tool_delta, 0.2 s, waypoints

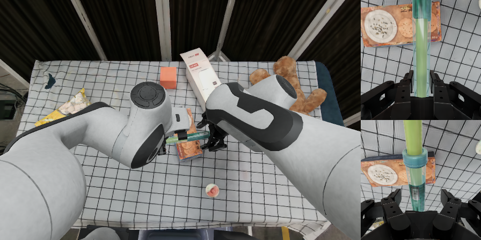R 82 693 220, -49 87 -9, 15 -2 -99, 66. L -57 697 204, 1 100 0, 15 0 -99, 24. Camera 841, 1 93 37, 100 -1 0

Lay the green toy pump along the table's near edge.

R500496505501500499501 L499500502500500500476
